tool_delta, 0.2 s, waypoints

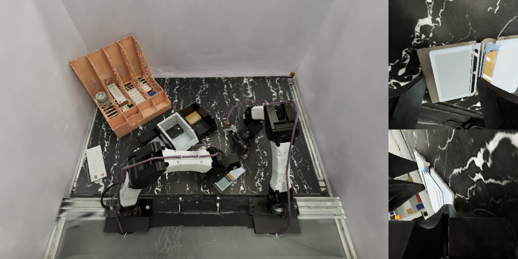R 171 949 409, -70 51 -50, 40 86 31, 0. L 83 937 309, 0 96 28, 78 -17 61, 70. Camera 962, -2 86 51, 100 2 0

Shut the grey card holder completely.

R501505501498500497500 L506514482498500498501
